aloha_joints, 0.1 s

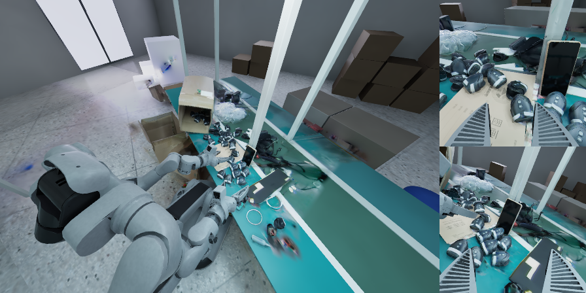R joints -156 5 4 -166 -21 -23 16, 356 -255 186, 92 1 -40, 14 -94 31, 119. L joints 83 2 37 -122 -28 59 43, 561 -72 106, 82 -20 -53, -24 -97 1, 72. Camera -2 -358 871, 59 33 -73, 50 -87 1
[1.445, 0.030, 0.641, -2.131, -0.494, 1.032, 0.758, 0.60, -2.729, 0.090, 0.077, -2.903, -0.374, -0.406, 0.285, 0.99]

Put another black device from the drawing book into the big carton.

[1.452, 0.030, 0.651, -2.127, -0.489, 1.019, 0.759, 0.61, -2.729, 0.090, 0.077, -2.903, -0.374, -0.406, 0.285, 0.99]
